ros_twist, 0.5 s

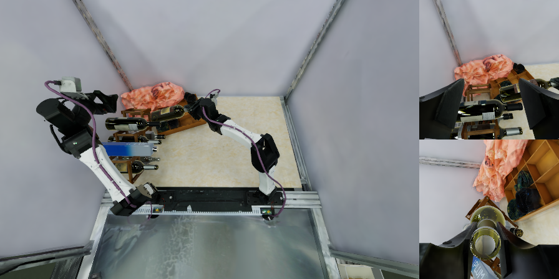R 438 117 268, 77 56 -31, -10 -37 -92, 29. L 311 409 506, 100 -9 0, -9 -100 1, 86. Camera -140 -20 973, 47 2 -88, 1 -100 -2

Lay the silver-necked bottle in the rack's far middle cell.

right_twist: {linear: {x: 0.010, y: 0.039, z: -0.007}, angular: {x: 0.02, y: 0.00, z: 0.03}}
right_gripper: {position: 0.000}
left_twist: {linear: {x: 0.000, y: 0.000, z: 0.000}, angular: {x: 0.00, y: 0.00, z: 0.00}}
left_gripper: {position: 0.087}
